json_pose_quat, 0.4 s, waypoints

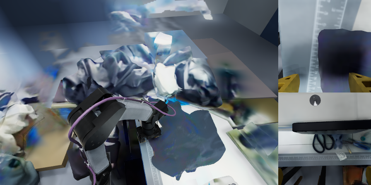R 272 -201 321, 47 1 -88, -1 -100 -2, 93. L 236 303 20, 7 0 -100, 98 19 6, 53. Camera 135 -2 701, 11 67 -73, 99 -17 0
{"right": {"position": [0.272, -0.201, 0.321], "rotation": [0.008, -0.970, 0.006, -0.242], "gripper": 0.093}, "left": {"position": [0.236, 0.303, 0.020], "rotation": [0.026, 0.637, 0.771, 0.019], "gripper": 0.053}}

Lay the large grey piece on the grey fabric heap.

{"left": {"position": [0.242, 0.306, 0.009], "rotation": [0.032, 0.636, 0.770, 0.034], "gripper": 0.052}}
